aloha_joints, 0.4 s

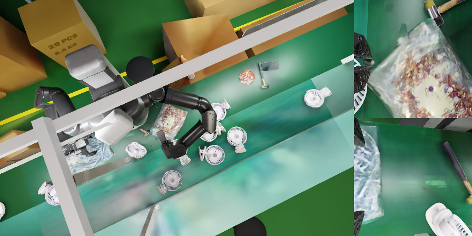R joints 72 -12 -56 -153 12 -10 93, 55 -316 181, 0 35 -94, 100 0 0, 92. L joints 96 127 72 -120 -12 -19 -75, 251 148 108, -25 0 -97, -3 100 1, 10. Camera 278 221 1441, -12 6 -99, 42 91 0
[1.684, 2.209, 1.249, -2.090, -0.214, -0.328, -1.303, 0.11, 1.254, -0.209, -0.978, -2.674, 0.214, -0.183, 1.618, 1.00]

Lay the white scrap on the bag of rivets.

[1.797, 1.820, 1.137, -2.365, -0.420, -0.143, -1.180, 0.00, 1.254, -0.209, -0.978, -2.674, 0.214, -0.183, 1.618, 1.00]
